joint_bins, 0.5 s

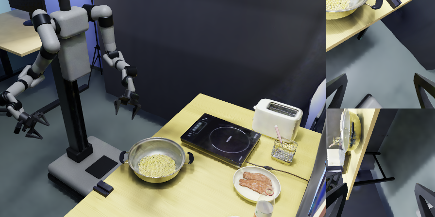R joints 42 13 71 -114 71 82 -30, 252 -429 137, 84 26 -48, -37 -39 -85, 89. L joints 0 4 -25 -103 14 60 -22, 508 -100 152, 29 -73 -62, -62 -64 46, 89. Torso joints 720. Base. Camera 1452 -1064 1107, -48 67 -56, 81 58 0

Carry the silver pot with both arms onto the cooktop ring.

128 128 128 128 128 128 128 253 128 128 128 128 128 128 128 252 128 146 137 126
